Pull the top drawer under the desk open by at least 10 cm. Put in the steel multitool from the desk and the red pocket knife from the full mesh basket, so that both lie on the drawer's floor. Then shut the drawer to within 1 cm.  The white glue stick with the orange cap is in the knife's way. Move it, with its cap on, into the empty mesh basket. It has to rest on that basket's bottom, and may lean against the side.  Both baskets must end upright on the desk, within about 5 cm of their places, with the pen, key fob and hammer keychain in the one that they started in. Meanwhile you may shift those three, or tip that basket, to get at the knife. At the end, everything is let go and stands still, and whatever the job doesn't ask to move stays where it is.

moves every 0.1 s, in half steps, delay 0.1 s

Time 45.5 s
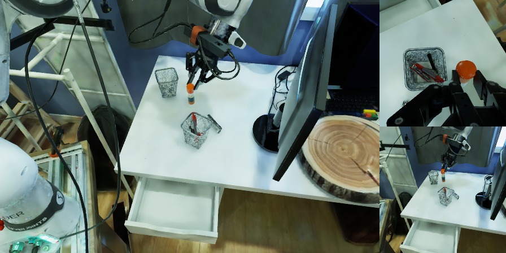C551 R504629400457587474426483565025e439533355

R491502566492558500490
R491502568494558502490
R489504570494558504490
R488504572496560506490
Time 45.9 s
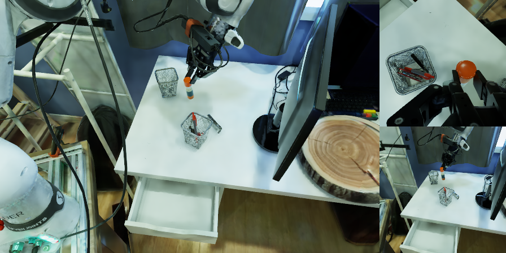C551 R502630409453586482447488584025e440536356

R488504574496560508490
R488504576496558510490
R488506576496558510490
R488506578496558510490
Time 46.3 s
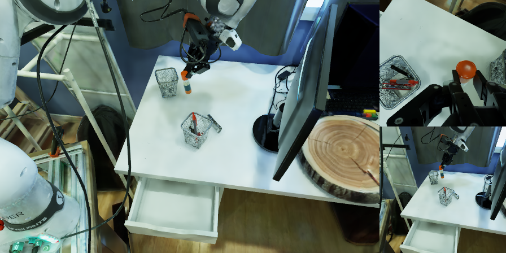C551 R499630418448585493472491596025e441538357

R490508578496558510490
R492510582496560508490
R494512584498560506490
R494512582498560506490
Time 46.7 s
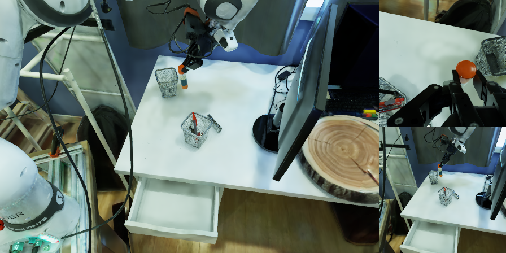C551 R497631427444583504499495600025e442539359

R495510562500544504490
R493510554500540504490
R492508550500538504490
R492508550500538504490
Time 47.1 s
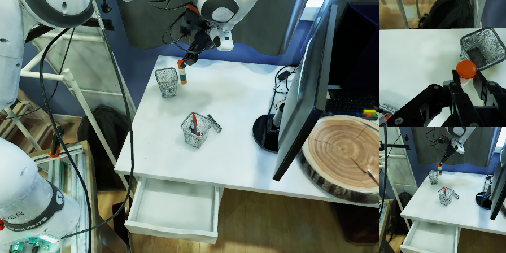C551 R496632436444582513520498598025e441540359

R492508542502532504490
R492506536502530502490
R492504532502526502490
R492502532502526502490
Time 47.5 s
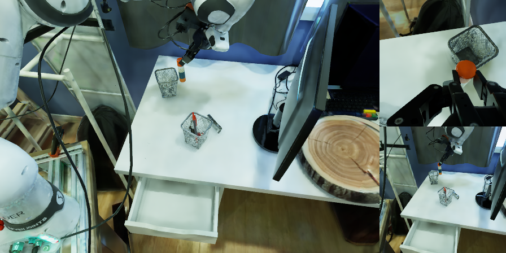C551 R495633440446582519532500595025e440540360

R493500530504526504490
R493500530504526504490
R493498526504524502490
R493498520504518502490
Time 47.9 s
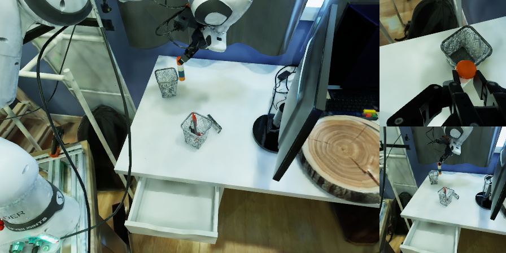C551 R495634443447582522540502592025e440540361

R493496516506514502490
R493494512506512502490
R496494510506510502490
R496492510506510500490
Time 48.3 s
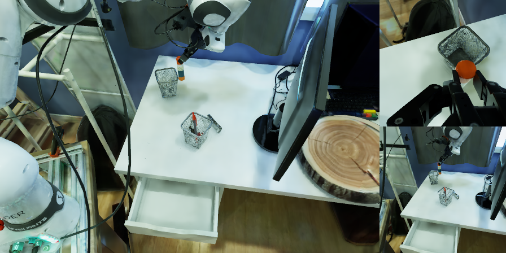C551 R495635445447582523543502590025e439540361

R496492510506510500490
R494492508506508500490
R494494504504506502490
R496494500
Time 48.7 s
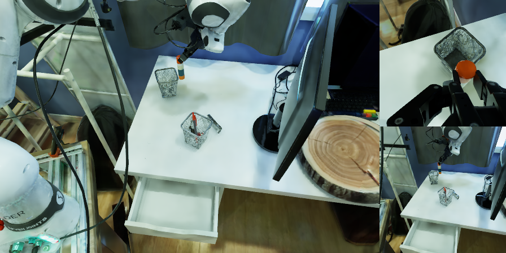C551 R494634446448581527546500589025e439539360

R498498500
hold
hold
hold
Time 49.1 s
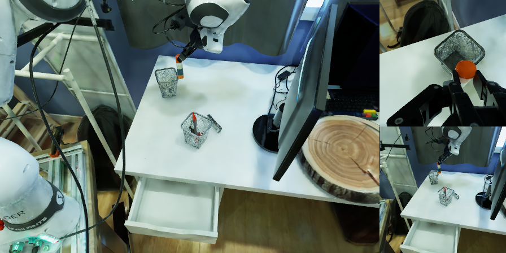C551 R494634446448580528547500588025e438537360

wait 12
R483502515
R465504528
R442506545
R427506554
R434506545
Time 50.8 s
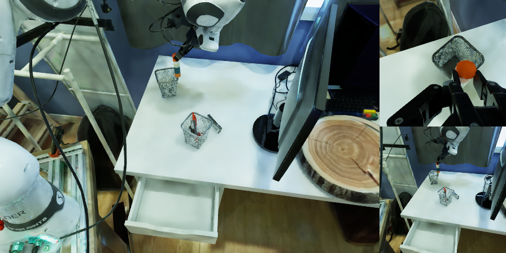C551 R489634450447580528547500589025e437538360

R438524537
R442542531
R455542520
R470562509
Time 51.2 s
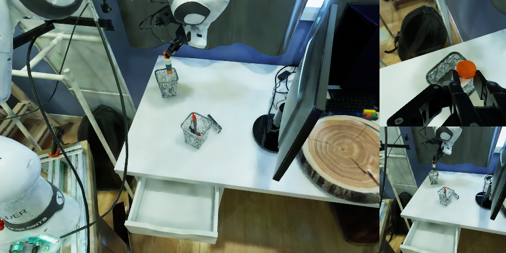C551 R480637457448581527546500589025e433538363

R482578501
R490570498
R494578496
R496576496
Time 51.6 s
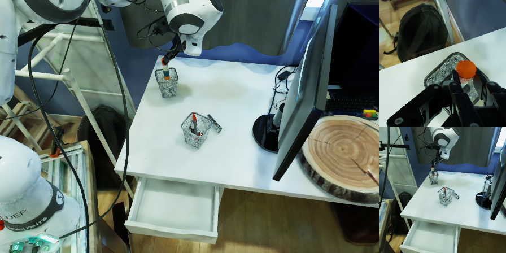C551 R477647459448581527548501588025e433541365

R498570494
R498564494
R500552496504496498490
R500542498504496498490
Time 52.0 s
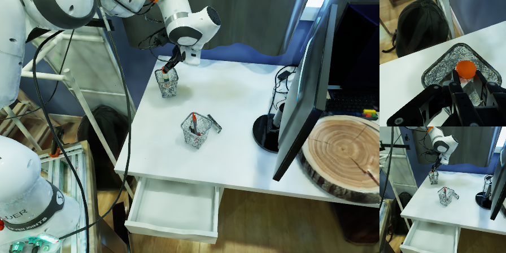C551 R477658458448581527548502588025e434546368

R500532500504496498490
R500524500506496500490
R502520500506496500490
R504520500506496500490
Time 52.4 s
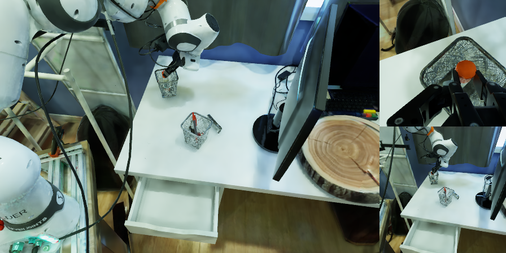C551 R477663458448581527548502588025e435548369

R504520502504496500490
R502522502504496498490
R502516504504494498490
R502512504506494498490
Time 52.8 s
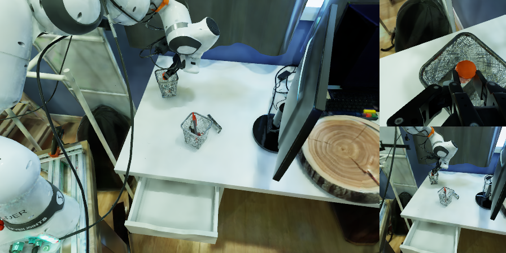C551 R477665458448581527548502587025e435549369

R502506504506496498490
R504504502506496500490
R502502500504496500490
R502502500504496500490
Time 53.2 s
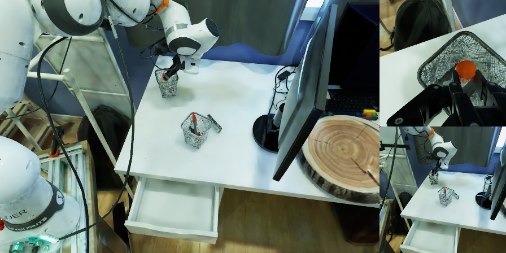C551 R477666458448581527548502588025e435550370

hold
hold
hold
hold
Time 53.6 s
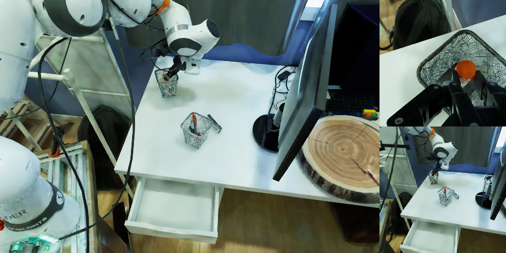C551 R477666458448581527547500588025e436550370

hold
hold
R500498500500500500516
R500498500500500500516
